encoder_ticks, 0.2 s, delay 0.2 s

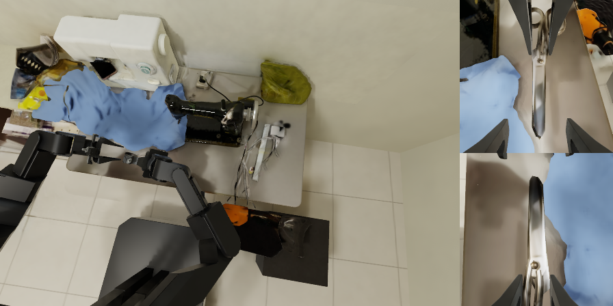R joints -42 26 42 -89 -41 47 56, 467 -41 118, 27 64 -72, 96 -12 25, 21. L joints 44 -24 -32 78 44 -72 -50, 471 63 149, 11 -77 -63, -96 8 -26, 45. Camera 328 -378 891, 27 4 -96, 15 -99 0
1573,2341,2522,1039,1587,2580,2683,21,2553,1771,1686,2935,2549,1234,1475,45

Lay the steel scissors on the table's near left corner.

1572,2341,2522,1036,1589,2582,2680,0,2553,1771,1686,2935,2549,1234,1475,45
